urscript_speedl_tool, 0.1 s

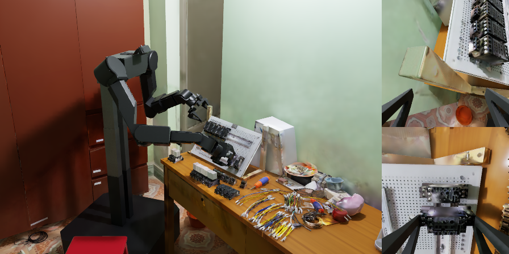R 200 781 1667, 69 63 35, -49 77 -40, 69. L 86 669 2044, 73 62 -29, -61 39 -69, 99. Camera 874, 0 34 94, 100 0 0

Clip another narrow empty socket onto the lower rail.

speedl(in_tool([0.002, 0.001, 0.009, 0.00, 0.00, 0.00]), a=5) # right
rq_move(114) # right
speedl(in_tool([0.000, 0.000, 0.000, 0.00, 0.00, 0.00]), a=5) # left
rq_move(3) # left
